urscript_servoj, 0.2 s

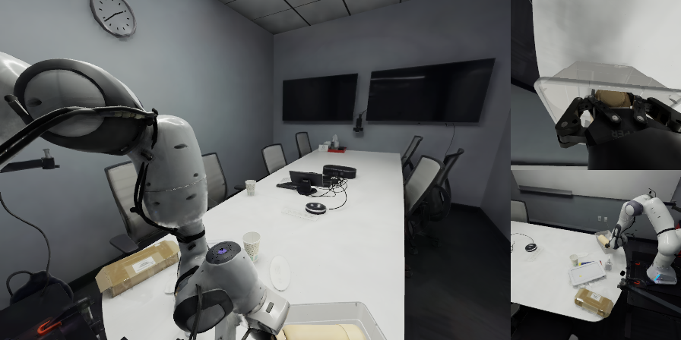R joints -33 49 -6 -126 5 197 7, 439 -377 67, 23 -27 -93, 75 66 -1, 69. Camera 99 -537 662, 81 52 -28, 54 -84 -2
servoj([-0.5710, 0.8595, -0.1020, -2.2044, 0.0830, 3.4346, 0.1197])
rq_move(57)

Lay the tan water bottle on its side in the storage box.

servoj([-0.5914, 0.8945, -0.0868, -2.1507, 0.0797, 3.3605, 0.1299])
rq_move(167)
